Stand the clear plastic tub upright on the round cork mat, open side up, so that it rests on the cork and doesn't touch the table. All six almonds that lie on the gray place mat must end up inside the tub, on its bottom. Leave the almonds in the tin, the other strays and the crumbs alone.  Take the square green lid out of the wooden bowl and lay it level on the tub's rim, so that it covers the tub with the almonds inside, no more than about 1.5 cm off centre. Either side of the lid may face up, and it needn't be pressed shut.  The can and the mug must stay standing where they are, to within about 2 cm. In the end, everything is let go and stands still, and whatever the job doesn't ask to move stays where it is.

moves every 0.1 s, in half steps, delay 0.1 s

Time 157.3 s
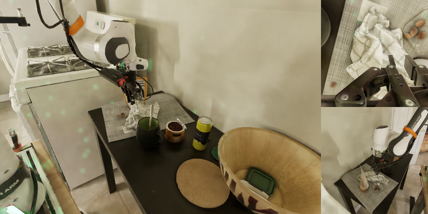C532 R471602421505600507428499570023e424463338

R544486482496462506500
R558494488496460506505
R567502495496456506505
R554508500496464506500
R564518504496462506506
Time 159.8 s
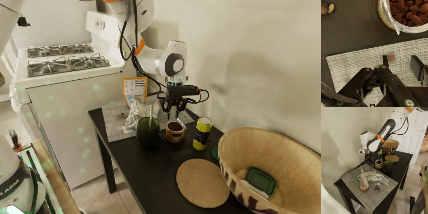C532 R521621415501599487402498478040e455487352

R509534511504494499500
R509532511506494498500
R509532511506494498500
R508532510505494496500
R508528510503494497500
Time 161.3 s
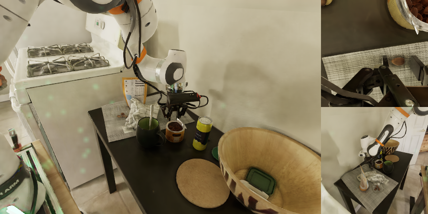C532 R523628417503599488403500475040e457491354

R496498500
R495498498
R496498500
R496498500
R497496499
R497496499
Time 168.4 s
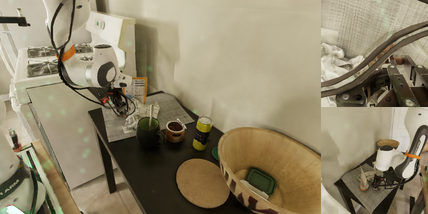C532 R452625432507599515435493575020e425473356

R494498496
R494498496
R495498498
R497498497
R497496499
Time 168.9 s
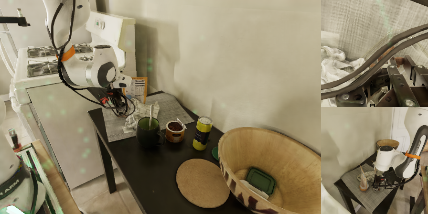C532 R452625431507599514435494576020e425473356

R499496498
R499496498
R499496498
R499496498
R499496498
R499496498
R499496498
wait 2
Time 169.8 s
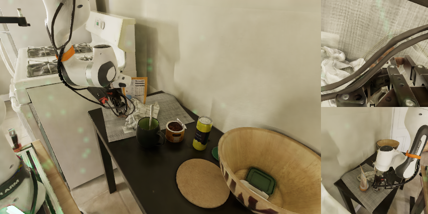C532 R452625431508599514435494576020e425473356

hold
hold
hold
R499500498500500500514
R499500498500500500507
R500500500500500500507
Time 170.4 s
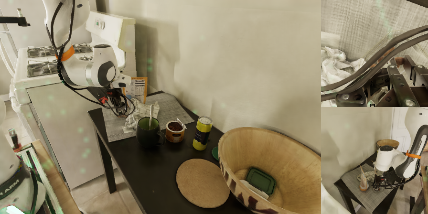C532 R451625431508599514435494576023e425472356

hold
R500470500
R500438500
R499424498501510502500
R500420494502522506500
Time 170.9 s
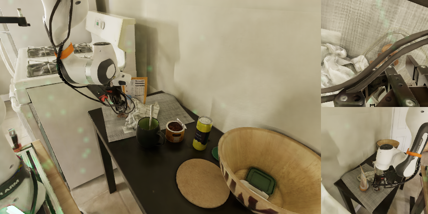C532 R452619431508599514436495576026e424470353

R498444484502536510506
R497468476501546513506
R495490472501552513510
R497502471501554513505
R499506470501554513508
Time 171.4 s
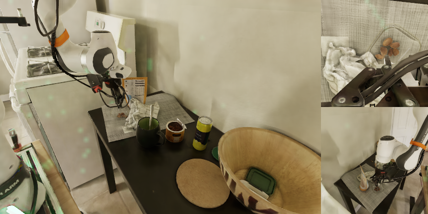C532 R452612427506599512458492590038e421465345

R501504471501556513500
R502500473503556512500
R502498473503556512500
R499504477503556512500
R498508479503556512500
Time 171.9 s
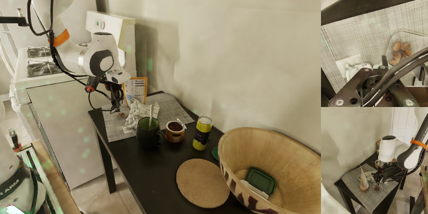C532 R453613422504599511488490599042e421464344

R497524486502540510500
R495534493502524506500
R496540500501512504500
R499542507503508501500
R500542511504506500500
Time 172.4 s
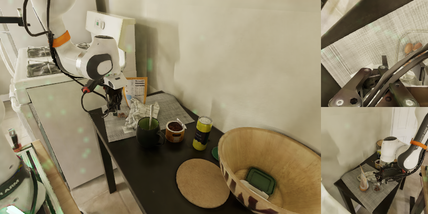C532 R452616418501600509507491599042e421465344

R502540514506506500500
R500536515506504500500
R500534515504504500500
R500532515
R500530515
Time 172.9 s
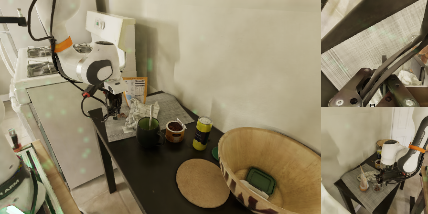C532 R452621417501600509509491599042e422467348

R501524519506502500500
R501518519506502500500
R503516518506502500500
R505512517
R505512517
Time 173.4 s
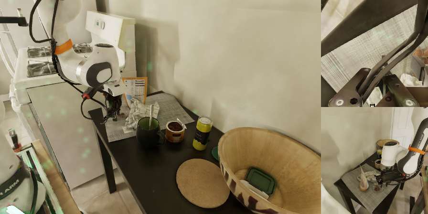C532 R451623417501600509509491599042e423468349

R505512517
R503512514
R504510511
R506506509
R505502507
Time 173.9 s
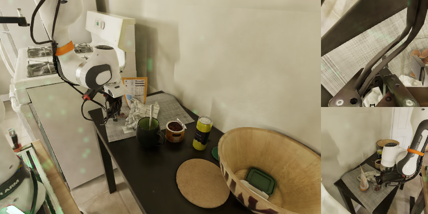C532 R451624418501599511510489599042e423469351

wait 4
R499498496
R499498496
R499498496
R499498496
R499498496
R499498496
R499498496500500500460
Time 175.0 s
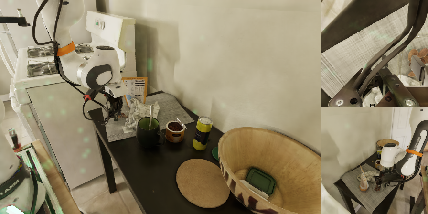C532 R452624419501599512510488599042e424469351

R499498496500500500460
R499498496500500500461
R499498496500500500471
R499496498500500500480
R499496498500500500489
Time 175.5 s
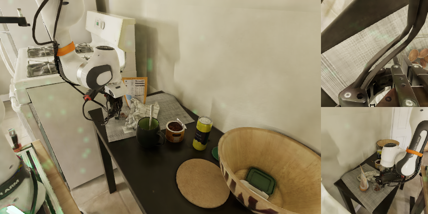C532 R452625419501599511510488599007e424469351

R499496498
R499496498
R489476494
R478458489
R463424483
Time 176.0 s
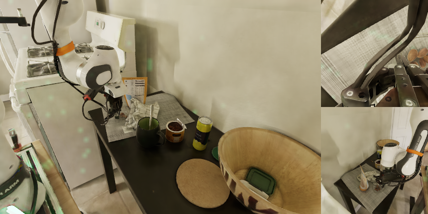C532 R451623419501599512510488599003e422467348

R447400476
R478374466497504499497
R516358455497508499497
R560360439497512499497
R586366431497514499497
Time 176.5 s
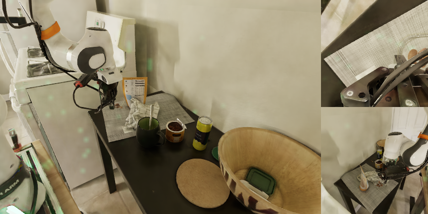C532 R450603415501599512511488599003e415460332

R600382423497514499498
R607392418497512497498
R596414422499508496498
R584430431499506496498
R575442440497506499498
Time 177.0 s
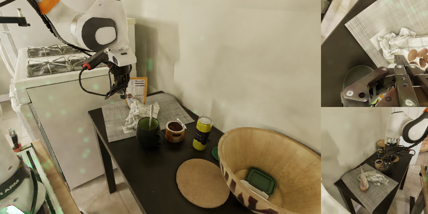C532 R468584401502599512520487597003e411456312

R557458453
R560464452497504497498
R568466449497504497498
R576464441497504497498
R567468451495504498498
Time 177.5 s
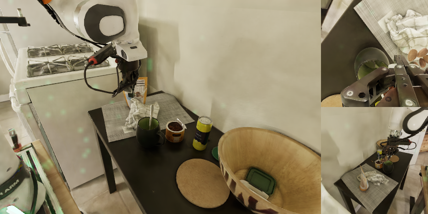C532 R477578392502599513523487596003e408456305

R569474446495504498498
R571480441495504498498
R579484434497506497498
R569488442497504497498
R568496438495504498498
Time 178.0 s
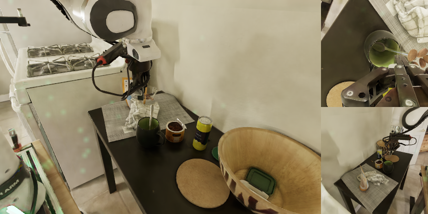C532 R488575381502599513527487595003e408456302

R569504435495504498498
R575510429495506498498
R566510439495504498498
R568520438495504498498
R570528437494504496498
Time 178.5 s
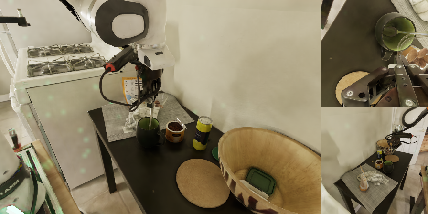C532 R496576370502599513530487594003e409456301

R577536430494506496498
R572534443494504496498
R574538442494506496498
R576542441496506495498
R580546437496506495498
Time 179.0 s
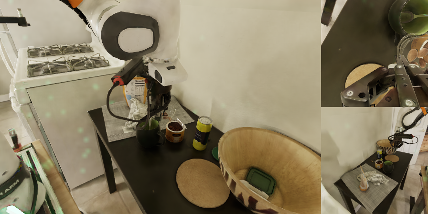C532 R503582359502599512533488594003e412456303

R571540447496506495498
R573544445497506497498
R574546444497506497498
R580552437496508495498
R573544445496506495498
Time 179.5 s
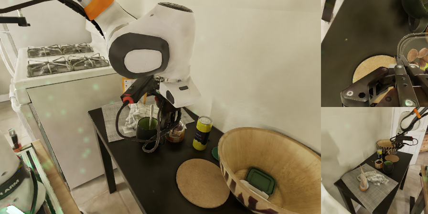C532 R511590349502599513537487592003e419457308

R574548442494506496498
R575552440494506496498
R579558434494508496498
R573550440493506494498
R573558440491506495498
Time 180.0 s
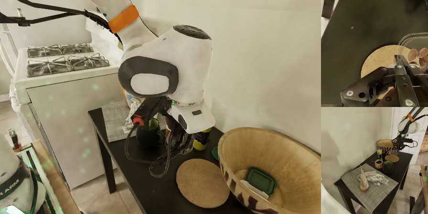C532 R518599339503599513541487590003e428459316

R572564443491504495498
R573570440494504496498
R567562447492504497498
R558564462491502495498
R549562476491500495498
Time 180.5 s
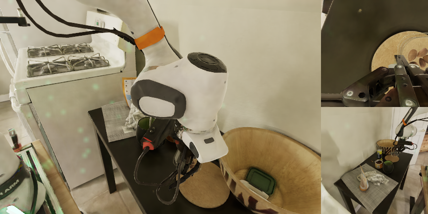C532 R524608331503599513543487589003e437463323

R540558486494498496498
R536552488494498496498
R536544488494498496498
R535538486494500496498
R534532488496500495498
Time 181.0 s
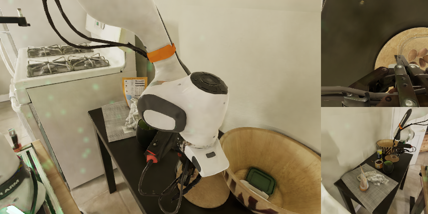C532 R526617329503599512543488589003e445467328

R532530489496500495498
R532530487496500495498
R530530488494500496498
R530526488494498496498
R529520491494498496498
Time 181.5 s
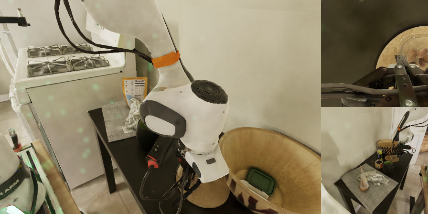C532 R526620329503599512544488589003e447469329

R529516491496500495498
R527512491496500495498
R527510491496500495498
R527510491496500495498
R521510494
